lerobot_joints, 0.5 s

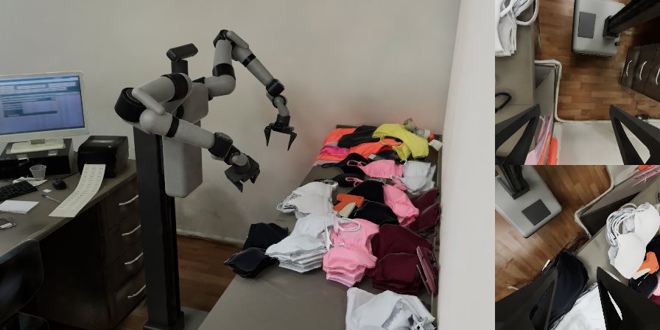R joints -48 90 -64 -133 -16 -28 -44, 332 -132 183, 0 51 -86, 56 71 42, 50. L joints -21 127 -36 -135 25 0 -55, 301 359 170, -12 -20 -97, -99 -8 14, 89. Torso joints 699. Base. Camera 882 -1660 849, -32 88 -34, 94 34 0
{"right_j1.pos": -48.2, "right_j2.pos": 89.9, "right_j3.pos": -63.8, "right_j4.pos": -133.0, "right_j5.pos": -15.6, "right_j6.pos": -27.8, "right_j7.pos": -43.7, "right_grip.pos": 55, "left_j1.pos": -21.2, "left_j2.pos": 126.7, "left_j3.pos": -36.4, "left_j4.pos": -135.3, "left_j5.pos": 24.6, "left_j6.pos": -0.1, "left_j7.pos": -55.0, "left_grip.pos": 99, "t1.pos": 698.8, "forward.pos": 0.0, "left.pos": 0.0, "turn_left.pos": 0.0}

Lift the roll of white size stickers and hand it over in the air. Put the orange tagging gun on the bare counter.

{"right_j1.pos": -48.2, "right_j2.pos": 89.8, "right_j3.pos": -63.8, "right_j4.pos": -133.1, "right_j5.pos": -15.6, "right_j6.pos": -27.8, "right_j7.pos": -43.7, "right_grip.pos": 55, "left_j1.pos": -21.2, "left_j2.pos": 126.7, "left_j3.pos": -36.4, "left_j4.pos": -135.3, "left_j5.pos": 24.6, "left_j6.pos": -0.1, "left_j7.pos": -55.0, "left_grip.pos": 99, "t1.pos": 698.8, "forward.pos": 24.0, "left.pos": 5.8, "turn_left.pos": -0.3}
